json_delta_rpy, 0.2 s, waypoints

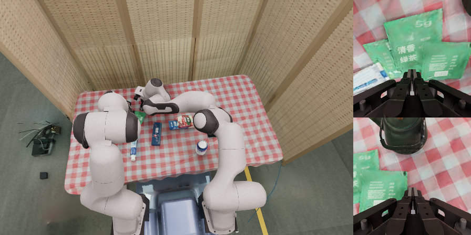R 638 210 42, 7 40 -91, 96 -28 -5, 1. L 514 254 43, -3 -27 -96, 96 -29 5, 1. Camera -96 -2 1202, 49 -3 -87, -4 -100 1

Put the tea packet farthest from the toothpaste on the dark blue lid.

{"right": {"position": {"x": 8.9, "y": 9.7, "z": -13.3}, "rotation": {"roll": 1.6, "pitch": -0.8, "yaw": -0.6}, "grip": 0.01}, "left": {"position": {"x": 0.7, "y": 0.4, "z": -13.9}, "rotation": {"roll": 0.3, "pitch": -0.2, "yaw": 0.7}, "grip": 0.00}}
